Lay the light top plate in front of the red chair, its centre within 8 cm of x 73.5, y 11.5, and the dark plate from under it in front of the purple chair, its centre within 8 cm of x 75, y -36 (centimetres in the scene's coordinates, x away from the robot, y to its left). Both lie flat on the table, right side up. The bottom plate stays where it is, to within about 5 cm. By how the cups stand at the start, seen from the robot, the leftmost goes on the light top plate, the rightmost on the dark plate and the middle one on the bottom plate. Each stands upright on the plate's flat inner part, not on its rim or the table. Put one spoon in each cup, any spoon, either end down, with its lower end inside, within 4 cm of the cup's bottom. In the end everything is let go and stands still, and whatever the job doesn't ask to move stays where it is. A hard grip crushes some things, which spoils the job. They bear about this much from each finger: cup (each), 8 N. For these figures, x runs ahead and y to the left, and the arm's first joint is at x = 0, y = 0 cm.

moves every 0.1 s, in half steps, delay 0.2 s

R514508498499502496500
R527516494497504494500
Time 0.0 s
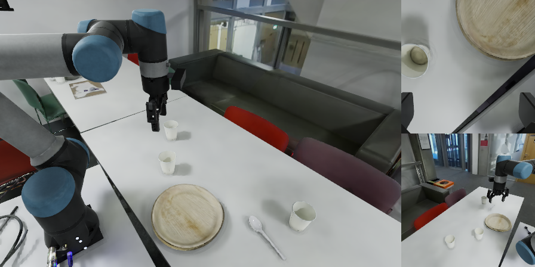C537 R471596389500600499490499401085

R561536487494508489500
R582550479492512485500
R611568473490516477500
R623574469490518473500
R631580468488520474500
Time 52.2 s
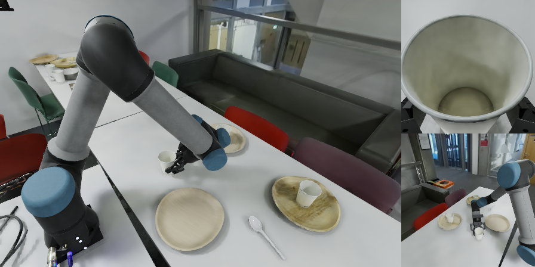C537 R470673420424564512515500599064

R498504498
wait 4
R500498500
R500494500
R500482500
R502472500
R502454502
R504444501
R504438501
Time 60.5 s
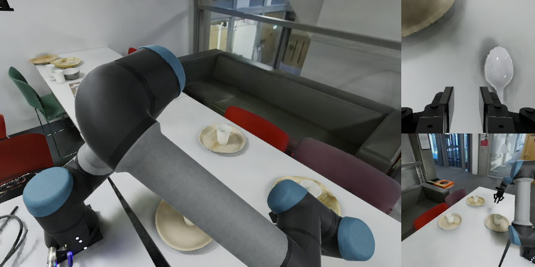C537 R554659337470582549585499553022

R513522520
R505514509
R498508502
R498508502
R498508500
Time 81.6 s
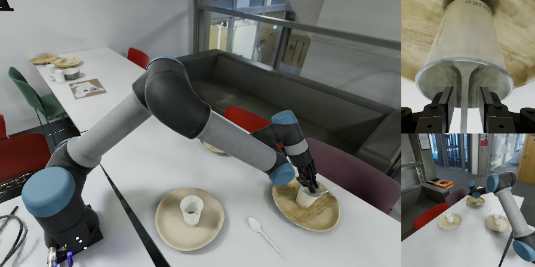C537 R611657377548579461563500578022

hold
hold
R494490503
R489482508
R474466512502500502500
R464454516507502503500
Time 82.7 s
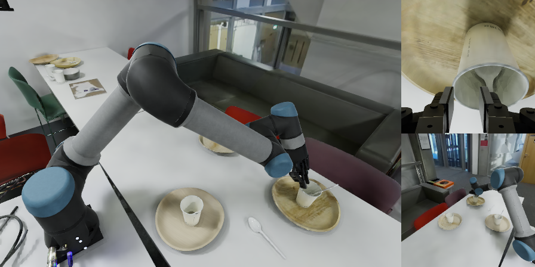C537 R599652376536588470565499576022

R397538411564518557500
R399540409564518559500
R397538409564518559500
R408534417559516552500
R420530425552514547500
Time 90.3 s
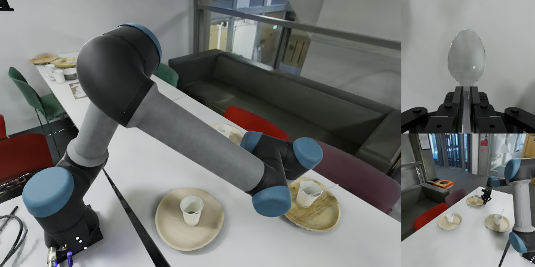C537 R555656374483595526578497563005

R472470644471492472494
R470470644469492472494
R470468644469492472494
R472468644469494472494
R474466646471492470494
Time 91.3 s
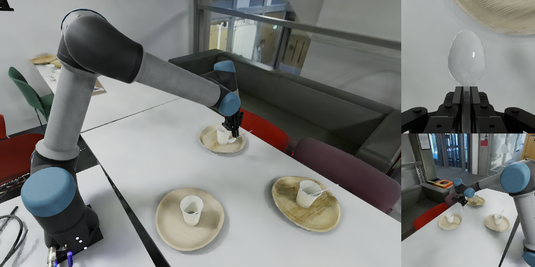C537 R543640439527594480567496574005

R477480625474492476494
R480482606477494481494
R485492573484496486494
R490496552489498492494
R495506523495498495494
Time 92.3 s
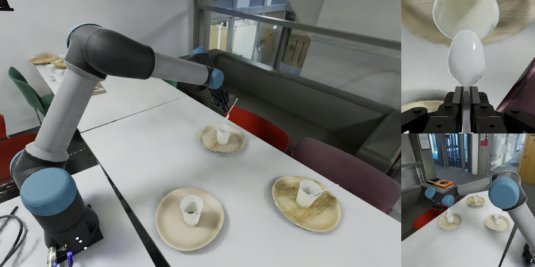C537 R537632471549579462562499578005

R500504500
hold
hold
R500512498
R502520498
R504542497
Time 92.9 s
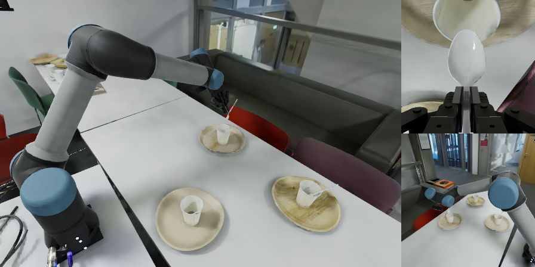C537 R537633471548579462562500578005

R506558497
R503578495
R503584495
R501578496
R502566498
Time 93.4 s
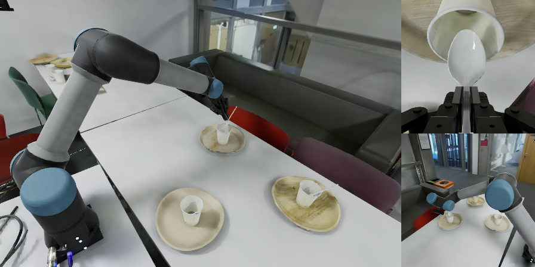C537 R538644471549579462562499578005

R502544498
R502528498
R499512496498502502517
R499508496498502502517
R502504498500500500517
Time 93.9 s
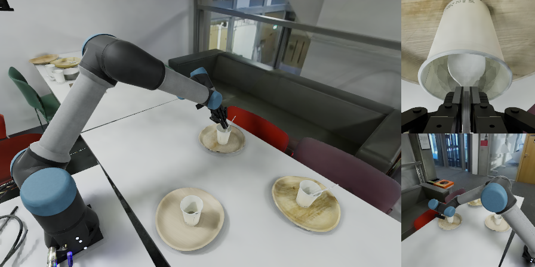C537 R538655471548579462562500578005

R502502500500500500505
hold
hold
hold
hold
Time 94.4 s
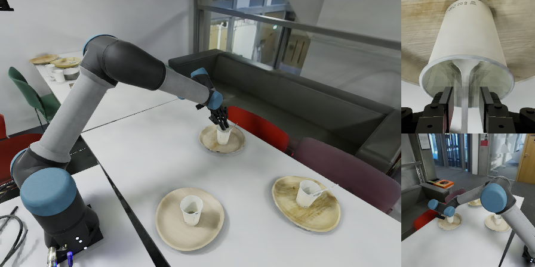C537 R538656471548579461563501578022

R496492503
R491484505
R480462515
R475444522
R470412529502500498540
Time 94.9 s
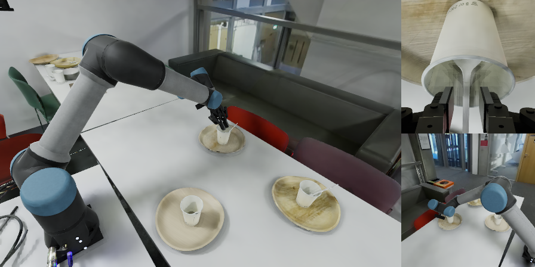C537 R537655471547579461563501578022

R468394529502500498540
R473386524502500498540
R481394519502500500540
R490418512502500500535
R491436509502500500522
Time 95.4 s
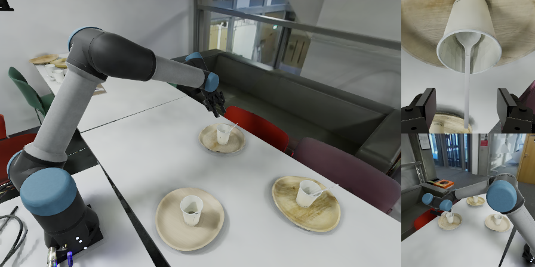C537 R531637476547579461563501578057

R495464505502500498509
R497476505
R499488504
R499488504
R499488504
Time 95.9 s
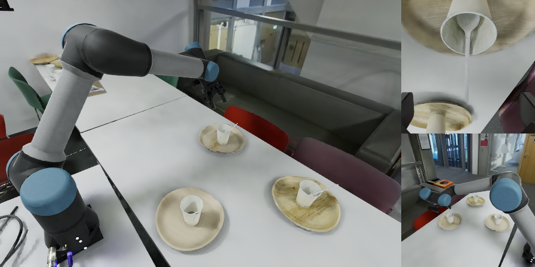C537 R530629477547579461563501578085

R498490502
R498492502
R500496500
hold
hold
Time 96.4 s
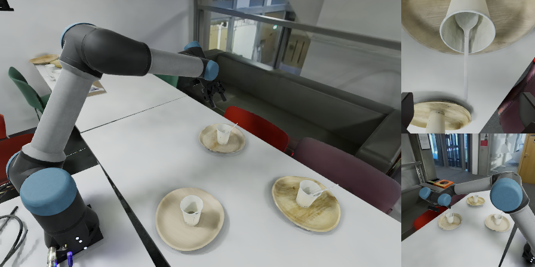C537 R530628477548579461563500578085

hold
hold
hold
hold
hold
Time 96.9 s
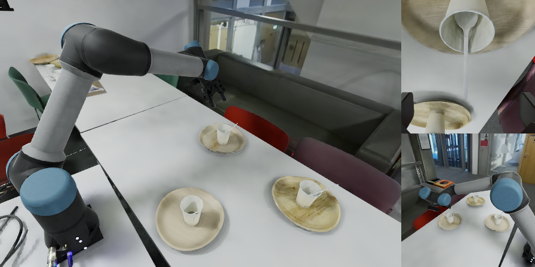C537 R530627478548579461563500578085

hold
hold
hold
hold
hold
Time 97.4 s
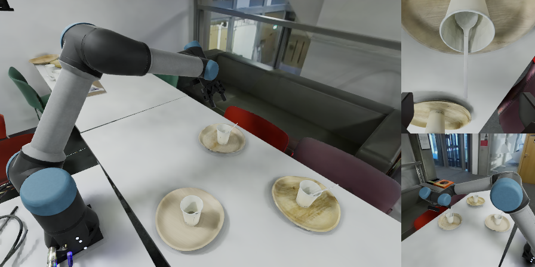C537 R530627477548579461563500578085

hold
hold
hold
hold
hold
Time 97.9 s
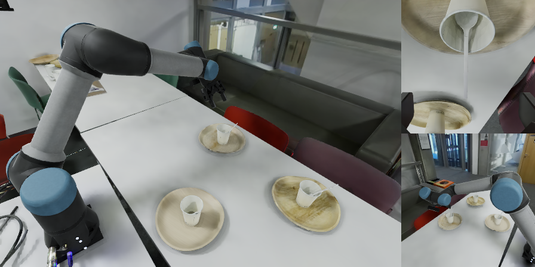C537 R530627477548579461563500578085

done
